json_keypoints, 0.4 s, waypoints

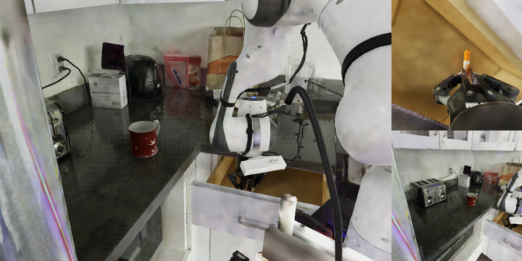R 458 -267 -123, 0 -1 -100, 48 87 -1, 16. Camera -71 489 539, 65 -63 -42, -70 -71 0
{"arm": {"points": [458.3, -265.7, -3.0, 449.0, -282.7, -122.8, 466.4, -251.2, -123.2]}}

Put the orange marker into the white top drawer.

{"arm": {"points": [461.2, -265.0, -19.8, 456.3, -274.1, -139.8, 466.0, -256.6, -139.9]}}
